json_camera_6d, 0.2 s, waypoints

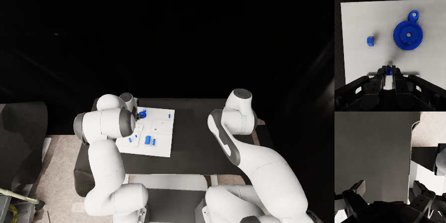R 292 124 1004, -1 60 80, -1 80 -60, 85. L -237 59 1364, -1 43 90, 99 10 -4, 11. Camera 1202, 0 -57 -82
{"right": {"position": [0.292, 0.124, 1.004], "rotation": [1.000, 0.016, -0.003, -0.014, 0.802, -0.597], "gripper": 0.085}, "left": {"position": [-0.237, 0.059, 1.364], "rotation": [0.105, -0.899, 0.425, 0.994, 0.098, -0.038], "gripper": 0.011}}

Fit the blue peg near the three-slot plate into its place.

{"right": {"position": [0.292, 0.124, 1.004], "rotation": [1.000, 0.015, -0.003, -0.014, 0.802, -0.597], "gripper": 0.085}, "left": {"position": [-0.238, 0.056, 1.368], "rotation": [0.106, -0.893, 0.438, 0.994, 0.099, -0.038], "gripper": 0.000}}
